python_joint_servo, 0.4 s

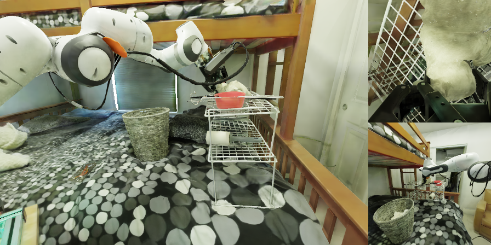R joints 6 51 9 -46 -24 132 -62, 910 124 397, 61 -10 -79, -78 13 -62, 58. Camera 226 -487 511, 57 77 -30, 80 -60 -1
arm.servo_j([0.104, 0.883, 0.150, -0.804, -0.414, 2.306, -1.073])
arm.gripper.move(0.058)

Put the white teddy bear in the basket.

arm.servo_j([0.104, 0.869, 0.148, -0.817, -0.417, 2.308, -1.073])
arm.gripper.move(0.017)
